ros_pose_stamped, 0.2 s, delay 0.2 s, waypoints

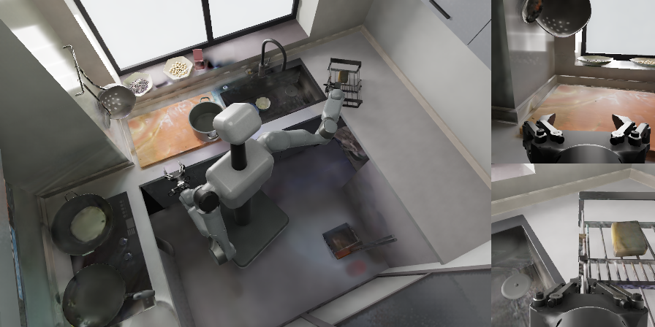R 133 -1015 107, 48 -60 -64, -78 -62 -1, 11. L 415 194 173, 95 -19 -24, -19 -98 3, 89. Camera -395 335 1776, 28 -27 -92, -69 -72 0
right_pose: {position: {x: 0.1335, y: -1.0147, z: 0.1067}, orientation: {x: 0.816, y: -0.396, z: 0.381, w: 0.181}}
right_gripper: {position: 0.0111}
left_pose: {position: {x: 0.4146, y: 0.1936, z: 0.1726}, orientation: {x: 0.784, y: -0.066, z: 0.614, w: 0.069}}
left_gripper: {position: 0.0894}

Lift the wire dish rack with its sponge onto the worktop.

right_pose: {position: {x: 0.1119, y: -1.0404, z: 0.0742}, orientation: {x: 0.815, y: -0.400, z: 0.376, w: 0.185}}
right_gripper: {position: 0.0000}
